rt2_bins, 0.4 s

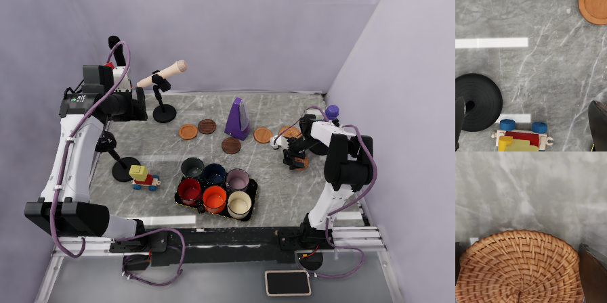R 339 -300 17, 2 38 -92, 100 -4 1, 84. L 359 308 295, 69 0 -72, 0 -100 1, 88. Camera -124 7 858, 51 -3 -86, -2 -100 2

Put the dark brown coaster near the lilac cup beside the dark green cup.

0 131 138 132 127 126 130 0 134 94 105 127 134 117 0
